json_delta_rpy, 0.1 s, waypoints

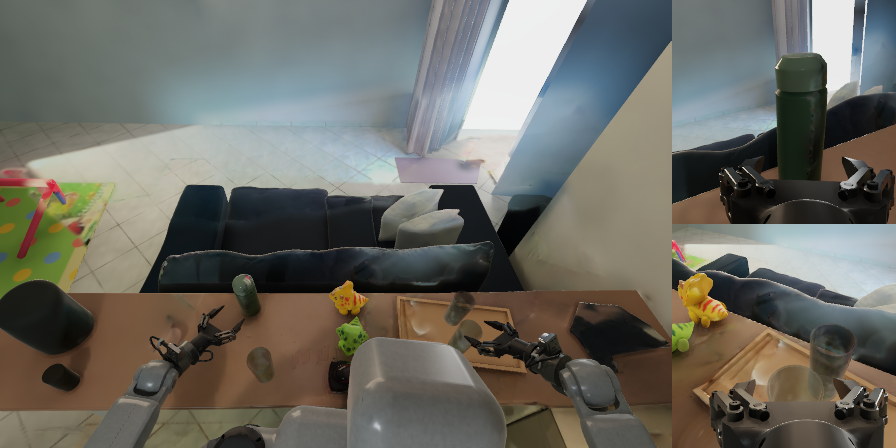R 381 -360 179, 61 46 -64, 60 -80 0, 89. L 396 410 103, 87 -39 -30, -41 -91 -3, 89. Camera -48 57 1104, 66 3 -75, 8 -100 3

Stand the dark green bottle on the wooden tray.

{"right": {"position": {"x": -0.5, "y": 0.0, "z": 0.2}, "rotation": {"roll": 0.2, "pitch": -0.1, "yaw": -0.1}}, "left": {"position": {"x": 3.6, "y": -3.1, "z": -14.4}, "rotation": {"roll": -1.6, "pitch": -1.0, "yaw": 0.6}}}
